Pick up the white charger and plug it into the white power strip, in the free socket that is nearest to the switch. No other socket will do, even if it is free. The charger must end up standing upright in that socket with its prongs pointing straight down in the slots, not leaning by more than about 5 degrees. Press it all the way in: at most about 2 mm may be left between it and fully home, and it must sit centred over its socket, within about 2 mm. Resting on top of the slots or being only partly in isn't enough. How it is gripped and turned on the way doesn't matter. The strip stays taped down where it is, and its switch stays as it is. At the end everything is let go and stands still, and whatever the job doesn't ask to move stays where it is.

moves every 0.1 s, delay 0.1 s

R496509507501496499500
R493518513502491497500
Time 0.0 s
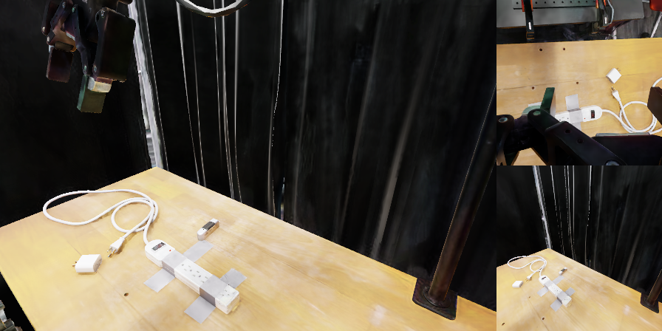C525 R449517328461592493428474564088e386431258

R488528521503486495500
R485536526504482494500
R486533524504483494500
R487535523505481494500
R488535522505480494500
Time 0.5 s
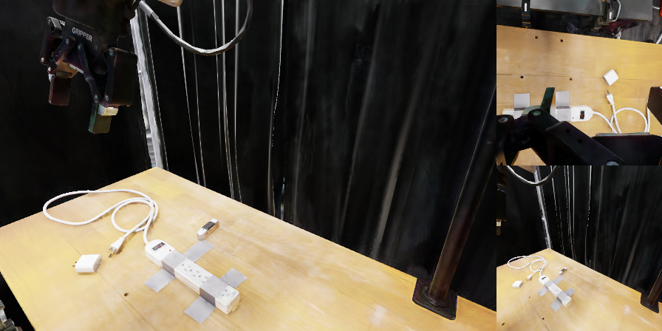C525 R444528337467594491416475549088e387431259

R491530518505483495500
R490532519505482494500
R489534521506480494500
R491529518505482495500
R489531519506481495500
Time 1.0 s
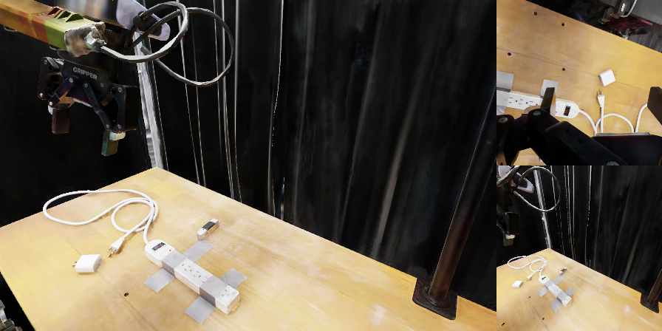C525 R438540344474596491407477528088e388431262

R489533521507480495500
R492527517506483496500
R490530519506482496500
R489532522507480496500
R491525518506483497500
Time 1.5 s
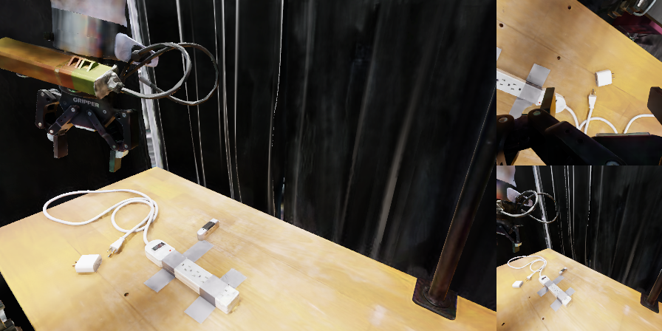C525 R434550351480598493402480505088e389431266

R488529519507482498500
R487531522509480498500
R485536525511477499500
R483539526511475499500
R483539525511475500500
